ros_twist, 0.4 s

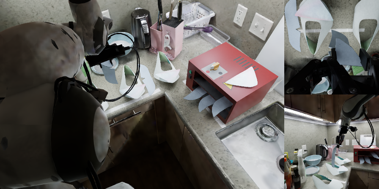R 594 94 304, 24 9 -97, -45 89 -3, 44. Camera -11 -174 862, 60 13 -79, 8 -99 -10

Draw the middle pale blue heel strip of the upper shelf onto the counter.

twist: {linear: {x: 0.107, y: 0.079, z: -0.055}, angular: {x: 0.01, y: -0.02, z: 0.02}}
gripper: {position: 0.005}
